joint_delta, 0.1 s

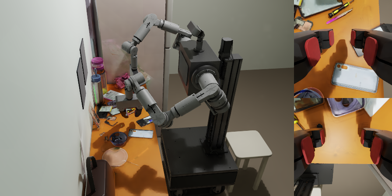R joints 21 89 119 69 -43 55 32, 402 -261 25, -1 -12 -99, 12 -99 12, 106. L joints -146 -89 145 -82 -64 88 24, 448 19 75, -5 -49 -87, -100 3 3, 57. Camera 493 1561 1273, -8 -82 -56, -99 10 0

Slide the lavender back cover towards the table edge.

R503501499508501496509500 L489497508498492521492496
